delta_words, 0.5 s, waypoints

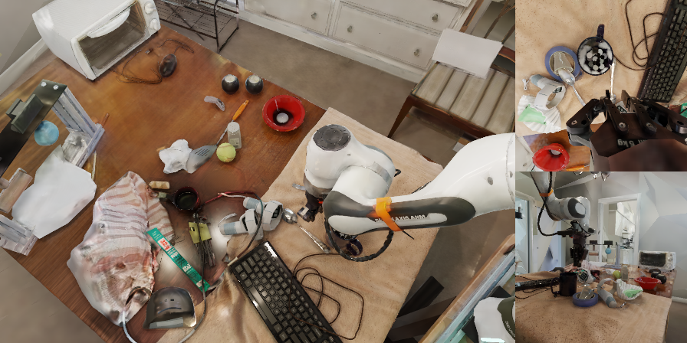R 158 914 349, 5 100 -7, -71 -1 -70, 32. Camera 1046, 0 89 46, 100 0 0

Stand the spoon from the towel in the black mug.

R left 30 down 16 away 11 tipnear 2 tipright 3 close 1
